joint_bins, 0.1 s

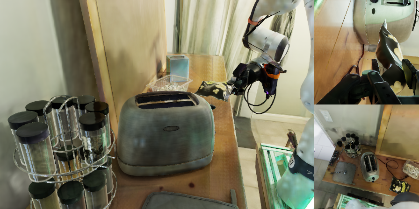R joints -45 28 -39 -123 49 65 -76, 235 -277 115, 52 84 -17, 7 16 99, 36. Camera 269 532 422, 27 -85 -44, -95 -30 -1

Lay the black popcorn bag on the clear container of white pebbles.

132 121 128 121 146 141 138 0
